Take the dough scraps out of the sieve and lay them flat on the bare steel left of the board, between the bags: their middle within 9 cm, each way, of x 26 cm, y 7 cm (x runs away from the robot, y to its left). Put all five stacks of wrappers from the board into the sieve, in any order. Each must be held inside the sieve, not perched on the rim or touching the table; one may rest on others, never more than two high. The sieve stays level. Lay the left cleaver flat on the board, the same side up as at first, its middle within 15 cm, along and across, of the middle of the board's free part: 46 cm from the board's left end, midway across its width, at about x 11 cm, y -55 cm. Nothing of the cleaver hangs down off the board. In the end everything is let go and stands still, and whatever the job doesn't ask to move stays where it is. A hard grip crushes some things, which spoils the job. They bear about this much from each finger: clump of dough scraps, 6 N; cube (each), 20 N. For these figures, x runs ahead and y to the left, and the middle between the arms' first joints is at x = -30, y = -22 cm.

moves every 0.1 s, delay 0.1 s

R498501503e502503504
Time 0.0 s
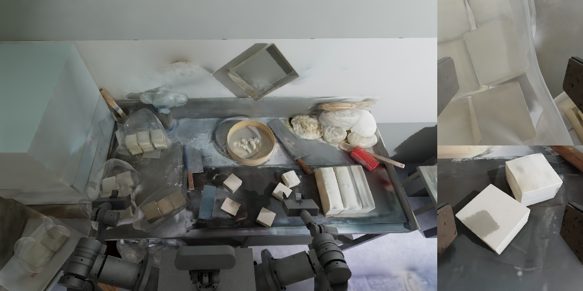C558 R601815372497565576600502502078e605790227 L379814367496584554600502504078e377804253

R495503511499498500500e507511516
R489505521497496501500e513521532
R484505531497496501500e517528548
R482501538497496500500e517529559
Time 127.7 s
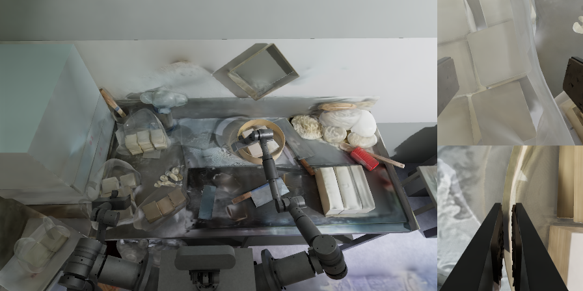C558 R539833455485593533591500542004e578781345 L379814367496584554600502504078e377804253

R497501500
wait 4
R498498500
R498497500
R497497501
R496497501500502500496
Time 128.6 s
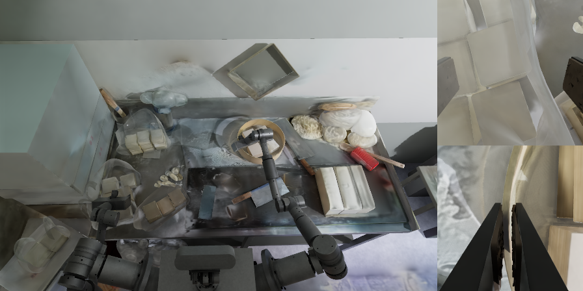C558 R538833455485593533591500541004e578781346 L379814367496584554600502504078e377804253

R496498501
R495499501
R496499501500501500496
R496500500
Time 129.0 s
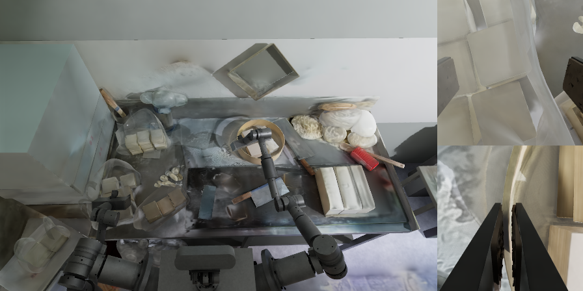C558 R537833455487593533592500539004e577780346 L379814367496584554600502504078e377804253

R495500500500501501496
R495499501
R495499501500501500496
R495500501
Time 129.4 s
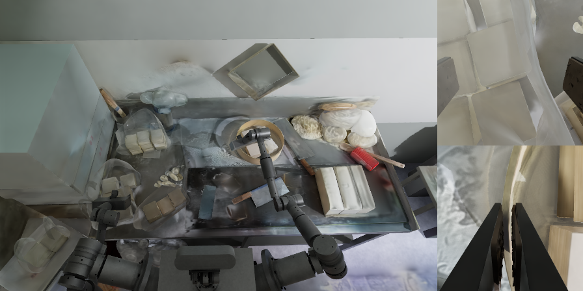C558 R536833456487593533593500537004e576779346 L379814367496584554600502504078e377804253

R495499501500501500496
R497499500
R498499500
hold
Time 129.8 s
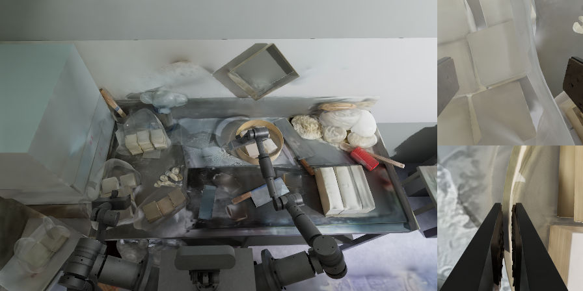C558 R535833456488594533593500536004e575779347 L379814367496584554600502504078e377804253

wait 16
R496500501500501500496
R493500502500502500496
R492500502
R493500502500502500496
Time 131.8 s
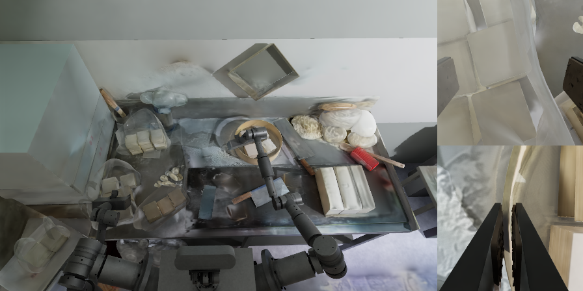C558 R532833456488594533594500535004e574778347 L379814367496584554600502504078e377804253

R493500502500503500496
R493500502
R493500502500503500496
R493499502
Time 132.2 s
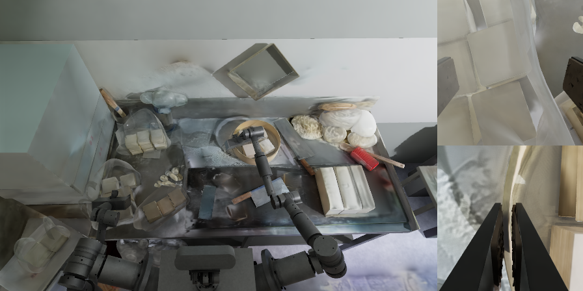C558 R529833457489594534595500531004e572776348 L379814367496584554600502504078e377804253

R493500502500502500496
R494500502500502500496
R493500502500503500496
R493500503
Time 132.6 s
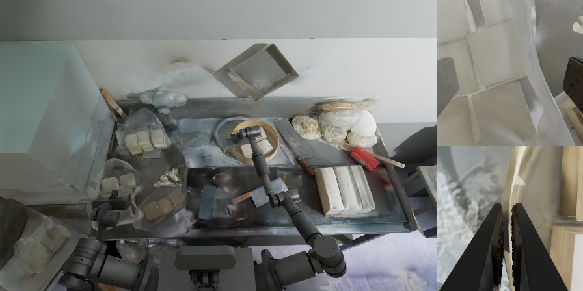C558 R526833458490594534596500528004e570774349 L379814367496584554600502504078e377804253

R496499502
R497499501501501500496
R495500501501502500496
R496500502
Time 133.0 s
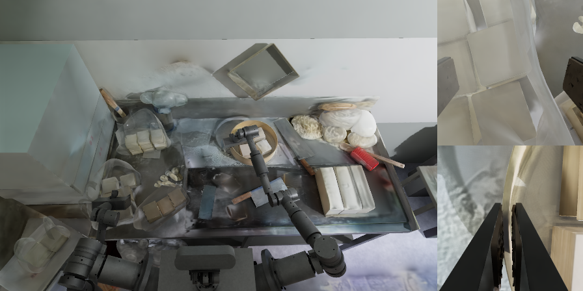C558 R524833458491593535596500526004e569773350 L379814367496584554600502504078e377804253

R496500502500501500496
R496500501500502500496
R497500501
R498500501
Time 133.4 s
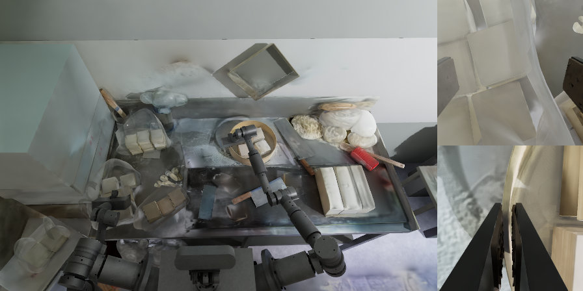C558 R522833459492593535597500524004e567771350 L379814367496584554600502504078e377804253

R498500502
R497500502500501500496
R496499501
R497500501500502500496
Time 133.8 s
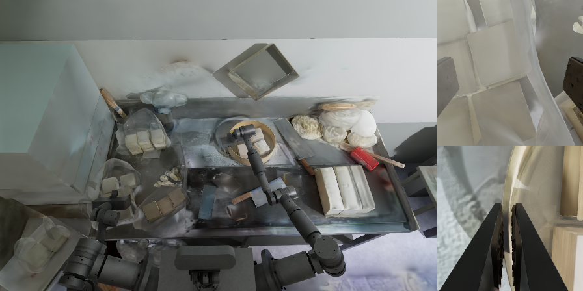C558 R521833459492593535597500524004e567770351 L379814367496584554600502504078e377804253

R497501501
R497501501
R497501502
R497500502500502500496
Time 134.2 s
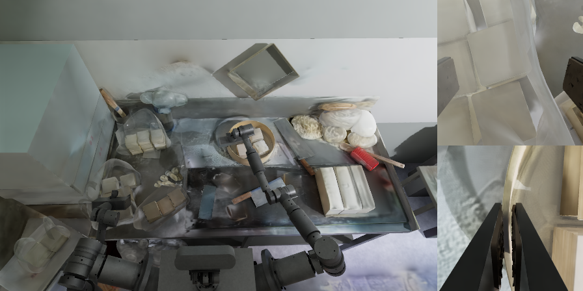C558 R520833460493593535598500522004e566769352 L379814367496584554600502504078e377804253

R498501501
R500502500
hold
hold
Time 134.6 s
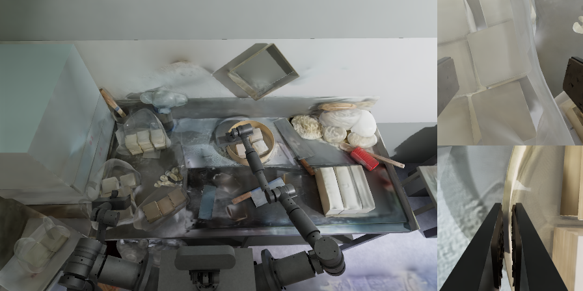C558 R519833460493593535598500521004e565768352 L379814367496584554600502504078e377804253

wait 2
R500500501500500500528
R500499501500500500528
R501494500500501500514
R501489500
R500487500
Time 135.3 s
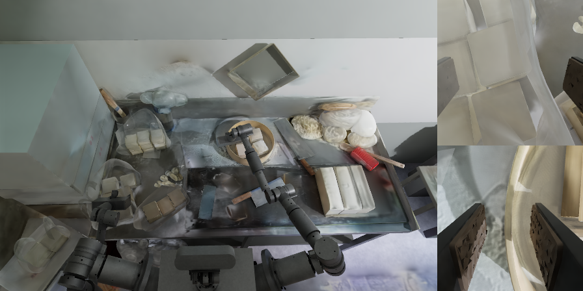C558 R519832460492593536598500521031e565768352 L379814367496584554600502504078e377804253

R500486500
R501486501
R501486501
R500486500
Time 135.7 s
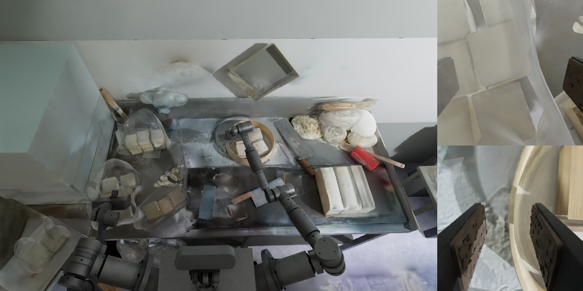C558 R518826460492593535598500522031e565767352 L379814367496584554600502504078e377804253

R500486500
R500490500
R500490500
R501487500
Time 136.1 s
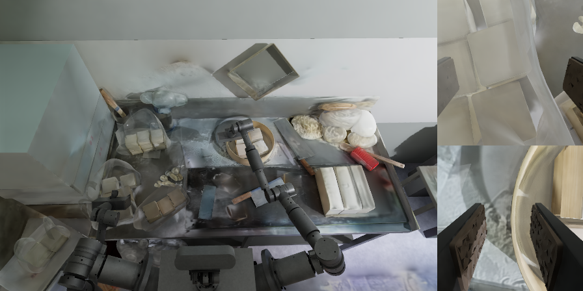C558 R518821460492593536598500521031e564767353 L379814367496584554600502504078e377804253

R501486501
R500486501
R500486501
R501487500501500501500
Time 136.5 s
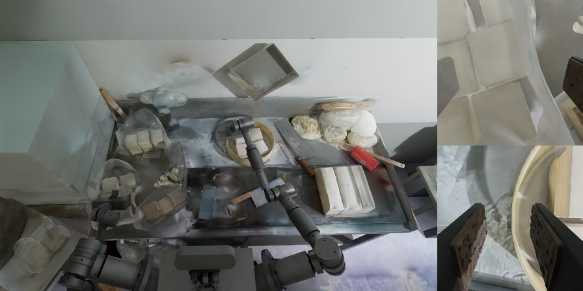C558 R518815459491593537598500522031e565767353 L379814367496584554600502504078e377804253

R501493500
hold
hold
hold
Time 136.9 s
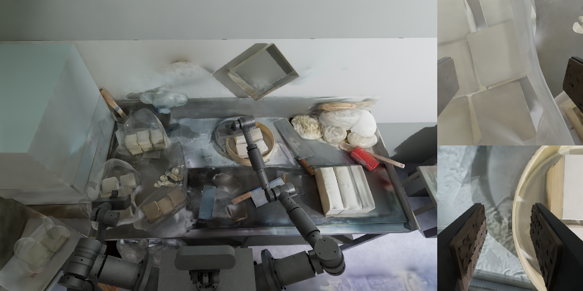C558 R518812460490592538598501522031e566767353 L379814367496584554600502504078e377804253

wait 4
R506501500499499499500e502500501
R523504501498499499500e511503502
R546507501496499500500e522508502
R569511499494498500500e533512501
R586512496494497500500e541514500
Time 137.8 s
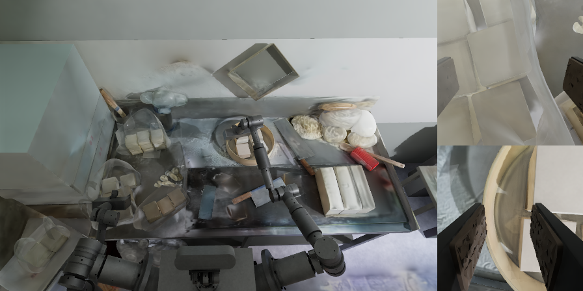C558 R535815460490594532597502526031e574770353 L379814367496584554600502504078e377804253

R599512490494496500500e548516497
R609510484494496500500e554516494
R614506477494495499500e557514490
R611500471496494499500e556512487
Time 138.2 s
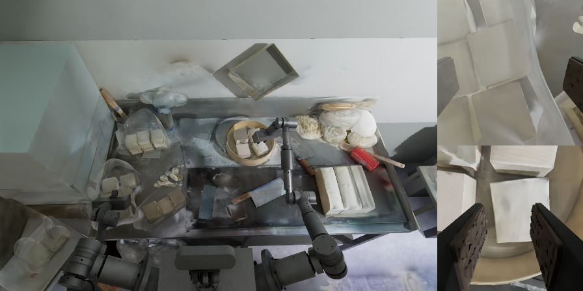C558 R580819454488597522594504534031e595776351 L379814367496584554600502504078e377804253

R607496466497494498500e556511483
R597491464498494498500e552507482
R583490464499493498500e545505481
R567488468500494497500e537502483
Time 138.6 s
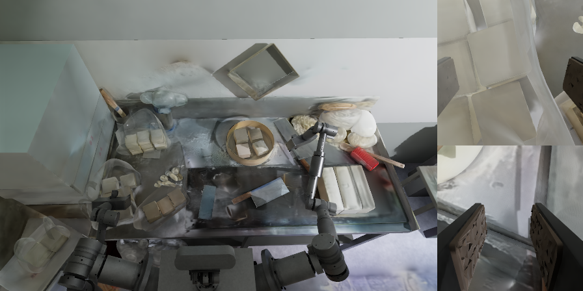C558 R622815439488598519590502544031e616779345 L379814367496584554600502504078e377804253

R549490475500496498500e527501487
R529494485500498499500e516499493
R511497495e506499498
R502500499
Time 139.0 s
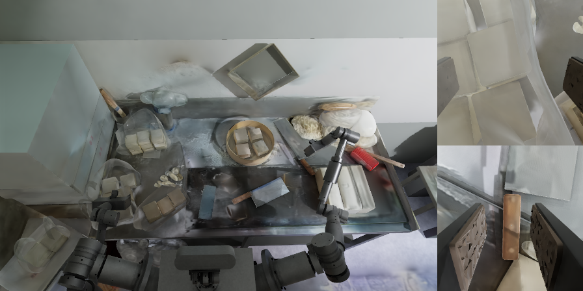C558 R636813432490598518588500547031e625780340 L379814367496584554600502504078e377804253

hold
hold
hold
R500506500500500500520
R501512500500500500520
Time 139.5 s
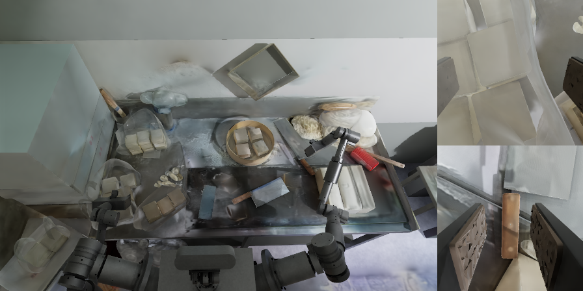C558 R636813432490598518588500548047e625780340 L379814367496584554600502504078e377804253

R501513499500500500505
R500514499
R500514500
R500514500
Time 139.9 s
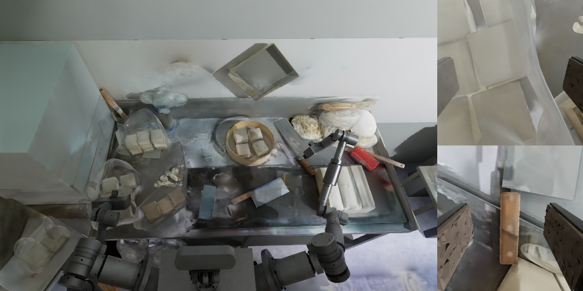C558 R636819432490598518588500548052e624782338 L379814367496584554600502504078e377804253

R500511499
R500511499499501500500
R500513500
R500514500
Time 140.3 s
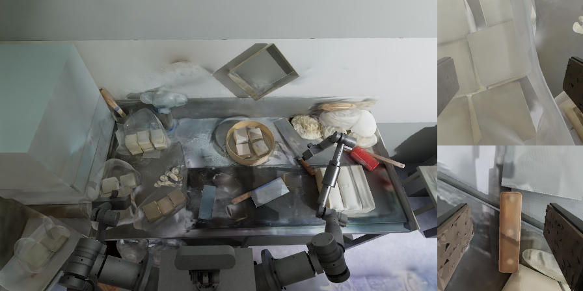C558 R636824432490598518588500547052e624783337 L379814367496584554600502504078e377804253

R501514500
R501513499
R500512499
R500511500500501500500
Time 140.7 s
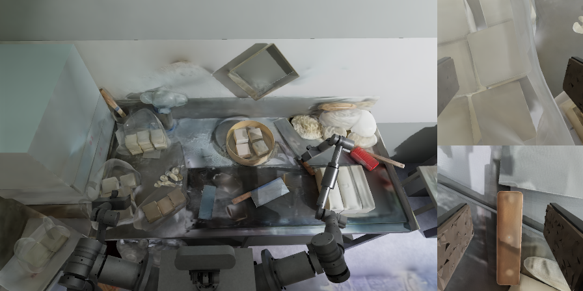C558 R636829432490598518588501547052e623785336 L379814367496584554600502504078e377804253

R500506500
R500506500
R500508500
R500508499
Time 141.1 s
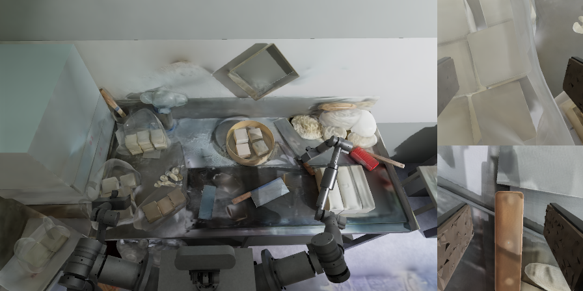C558 R636832432490598518589500546052e623786335 L379814367496584554600502504078e377804253

R500507500
R500506500
R500506500
R500505500
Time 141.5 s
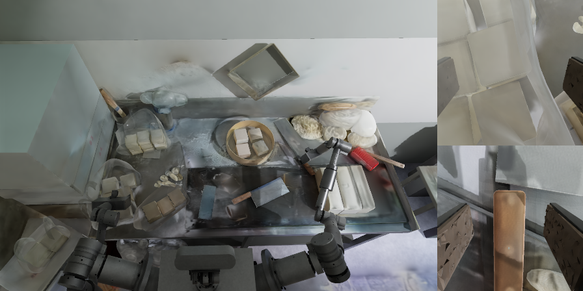C558 R636835432490598518589500546052e623786334 L379814367496584554600502504078e377804253

R501505500
R500504500
R500504499
R500504500
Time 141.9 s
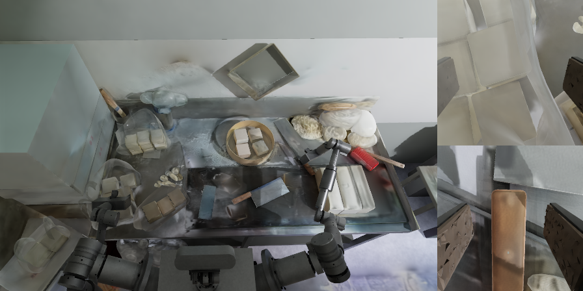C558 R636837432490598518589500546052e623787334 L379814367496584554600502504078e377804253

R500504500
R500504500
R500504500
R500504500500501500500
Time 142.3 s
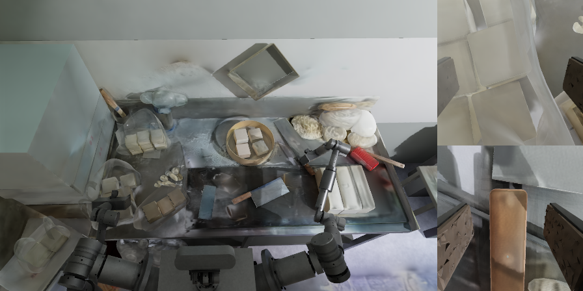C558 R636838432490598518589500546052e622787333 L379814367496584554600502504078e377804253

R500504500
R500504500
R500504499
R500503499
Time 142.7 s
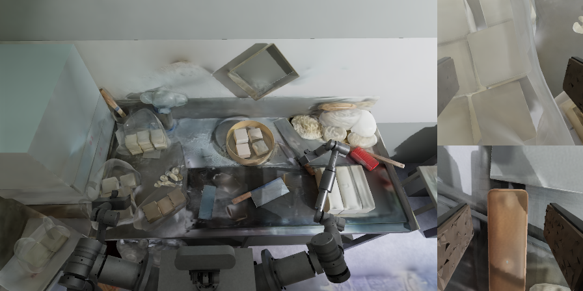C558 R636840432490598518589500546052e622787333 L379814367496584554600502504078e377804253

hold
hold
hold
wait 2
R500500500500500500491
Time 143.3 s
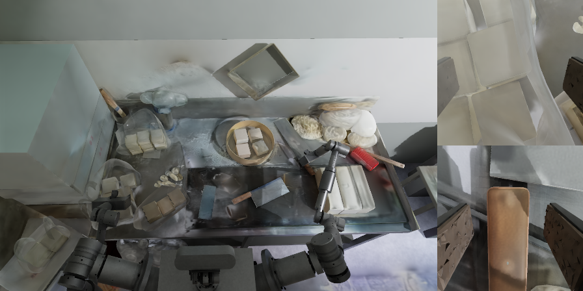C558 R636840432490598518589500546052e622788333 L379814367496584554600502504078e377804253

R500500500500500500491
R500500500500500500482
R500500500500500500482
R500500500500500500482
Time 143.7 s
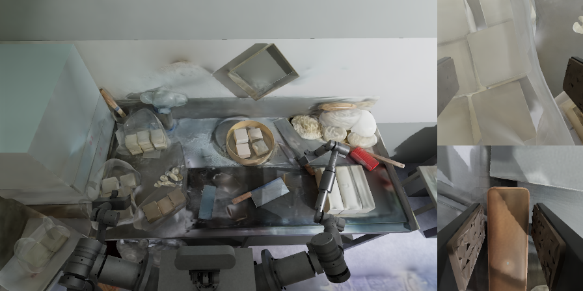C558 R636840432490598518589500546029e622788333 L379814367496584554600502504078e377804253

R500500501500500500482
R500500500500500500482
R500499500500500500491
R500500500500500500491
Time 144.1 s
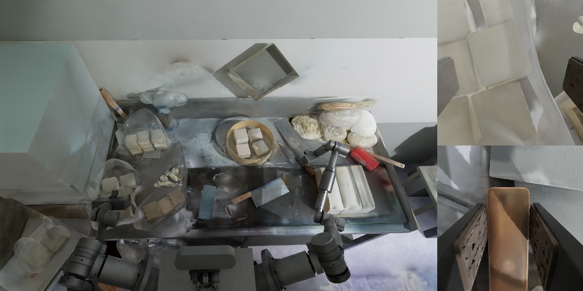C558 R636840432490598518589501545029e622787333 L379814367496584554600502504078e377804253

R500500500500500500491
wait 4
R499500500
R498499500
R497499501500498500490
R495499501
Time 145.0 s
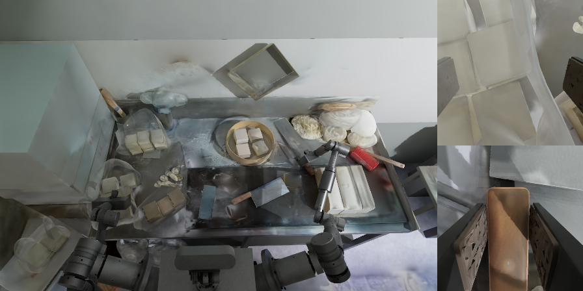C558 R636840432490598518589500545029e622788333 L379814367496584554600502504078e377804253

R496499501
R496500501500498500490
R495500501
R495500501501498500490
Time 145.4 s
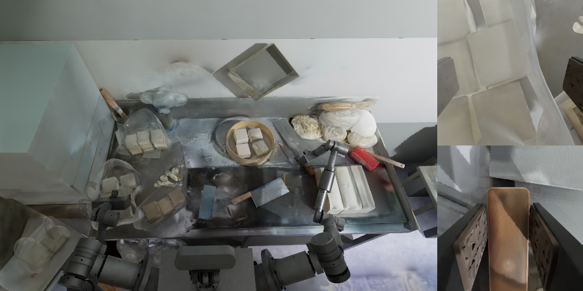C558 R635840432490598518588500547029e622788333 L379814367496584554600502504078e377804253

R496500501
R496500501500498500490
R496500501
R496500501500498500490
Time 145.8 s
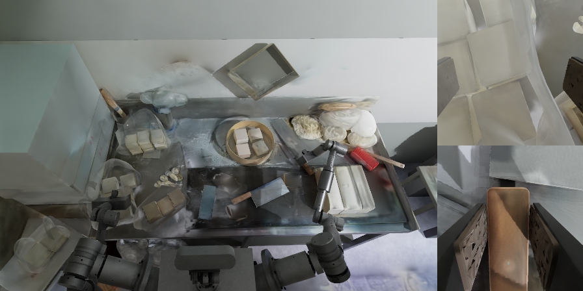C558 R633840432490598518588500548029e621788333 L379814367496584554600502504078e377804253

R496500501
R496500501500498500490
R495500501
R495501501500498500490
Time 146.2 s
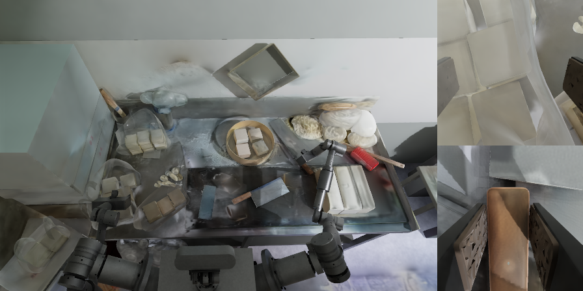C558 R632841433490598518587500550029e621788334 L379814367496584554600502504078e377804253

R497500501
hold
hold
hold
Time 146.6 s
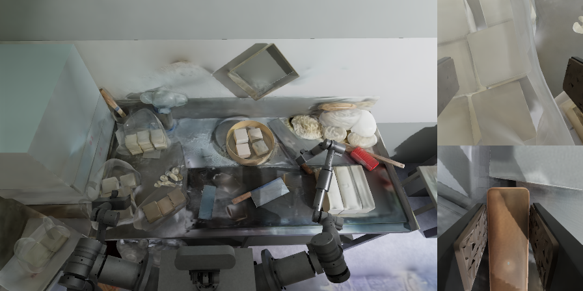C558 R631841433490598518586500551029e620788334 L379814367496584554600502504078e377804253

hold
R500500500500499500524
R500500500500499500524
R500500500500501500510
hold
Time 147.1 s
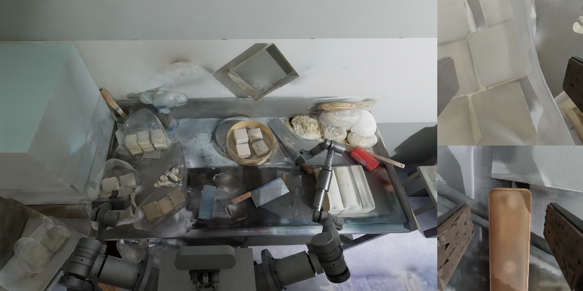C558 R631841433489598517585500552052e620788334 L379814367496584554600502504078e377804253

hold
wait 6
R500483501e502496505
R501445503e506486515
R500419502e509478522
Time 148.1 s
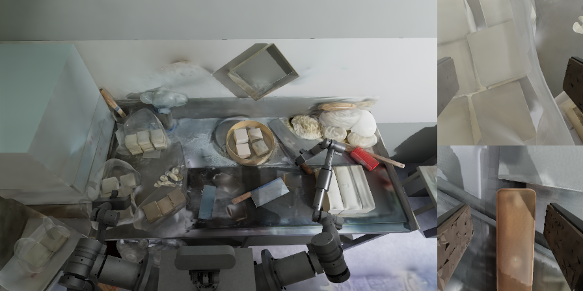C558 R630832433489598516585501552052e621786336 L379814367496584554600502504078e377804253

R500432500e508481518
R500471499e503492507
R501495500
hold
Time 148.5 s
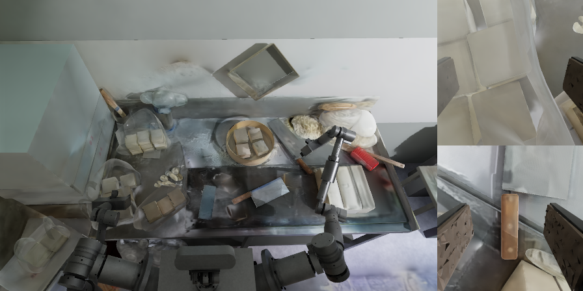C558 R631813434489598518585500552052e623780341 L379814367496584554600502504078e377804253

hold
hold
hold
hold
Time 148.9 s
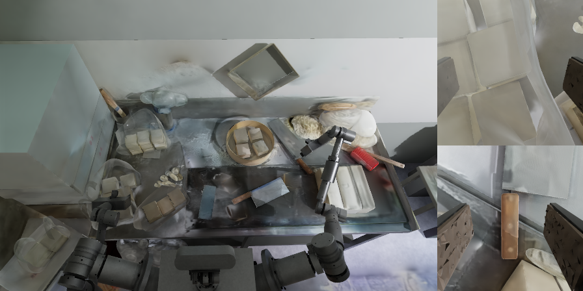C558 R631813434489598518585500552052e623780341 L379814367496584554600502504078e377804253

hold
hold
hold
hold
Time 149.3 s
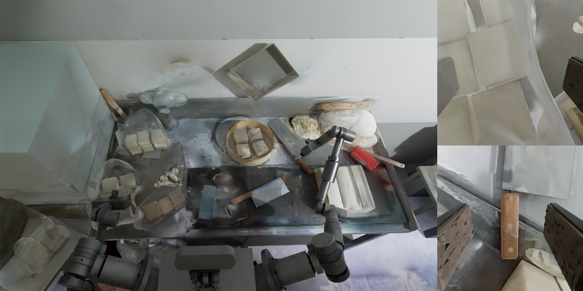C558 R631813434489598518585500552052e623780341 L379814367496584554600502504078e377804253

hold
hold
hold
hold
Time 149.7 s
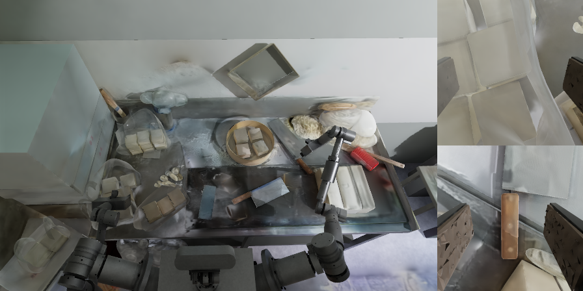C558 R631813434489598518585500552052e623780341 L379814367496584554600502504078e377804253

done
